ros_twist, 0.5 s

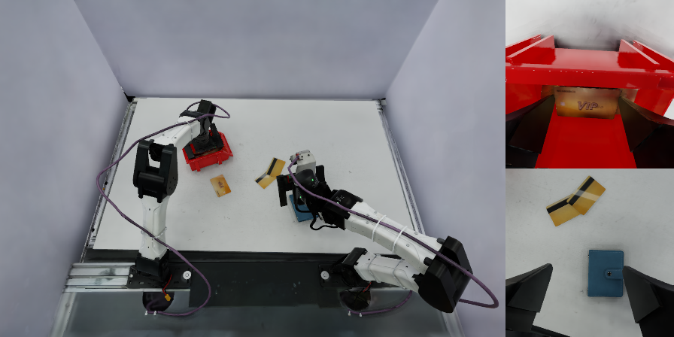R 247 -133 132, 75 20 -63, 26 -97 1, 95. L 456 196 25, 29 14 -95, 42 -91 0, 85. Camera -164 9 946, 51 0 -86, 0 -100 0

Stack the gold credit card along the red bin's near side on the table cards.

right_twist: {linear: {x: 0.000, y: 0.000, z: 0.000}, angular: {x: 0.00, y: 0.00, z: 0.00}}
right_gripper: {position: 0.095}
left_twist: {linear: {x: 0.015, y: -0.007, z: 0.179}, angular: {x: 0.02, y: -0.07, z: -0.06}}
left_gripper: {position: 0.079}
